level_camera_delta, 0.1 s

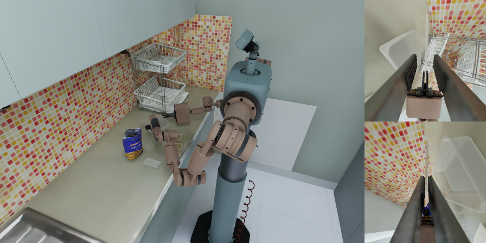R -131 864 1333, -99 13 -7, 14 94 -30, 5. L -197 845 1225, -24 34 91, -19 -94 30, 28. Camera 951, 0 56 83, 100 0 0

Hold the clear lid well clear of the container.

R503499496501500500495 L499500503500500500498
